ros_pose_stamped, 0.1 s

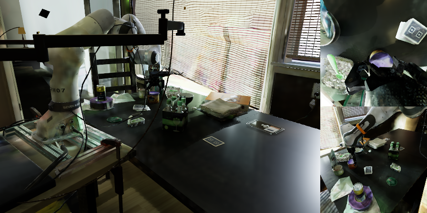R 730 135 64, -3 -1 -100, -89 46 2, 84. Camera -488 -931 545, 73 60 -33, 64 -77 1
pose: {position: {x: 0.7302, y: 0.1353, z: 0.0643}, orientation: {x: 0.519, y: -0.854, z: -0.003, w: 0.014}}
gripper: {position: 0.0843}

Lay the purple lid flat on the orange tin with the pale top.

pose: {position: {x: 0.7339, y: 0.1370, z: 0.0652}, orientation: {x: 0.520, y: -0.854, z: -0.002, w: 0.002}}
gripper: {position: 0.0441}
